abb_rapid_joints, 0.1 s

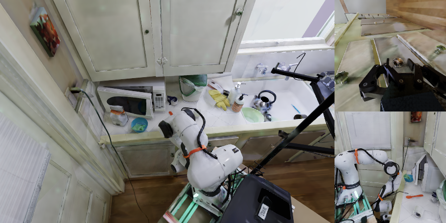R joints -19 89 -5 -108 -99 112 118, 140 -345 -289, -30 -91 -30, 23 24 -94, 62. Camera -25 336 1051, 41 -47 -78, -75 -66 0
MoveAbsJ [-19.3,89.4,-5.2,-107.7,-99.3,112.2,118.3], vmax, fine, tool0;
g_MoveTo 62.3;

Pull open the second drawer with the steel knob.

MoveAbsJ [-19.3,89.7,-5.2,-107.3,-99.3,112.1,118.0], vmax, fine, tool0;
g_MoveTo 62.0;
